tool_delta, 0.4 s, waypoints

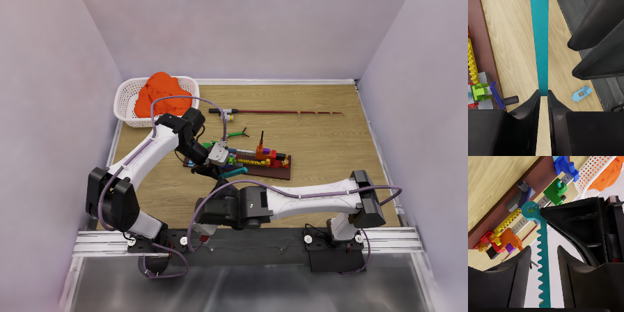R -27 721 307, -35 72 60, -69 -63 36, 32. L -48 762 357, 73 60 -33, -37 -5 -93, 9. Camera 938, 0 87 49, 100 -1 0

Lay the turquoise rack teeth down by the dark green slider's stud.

R525475510503514535501 L494493487502501500491
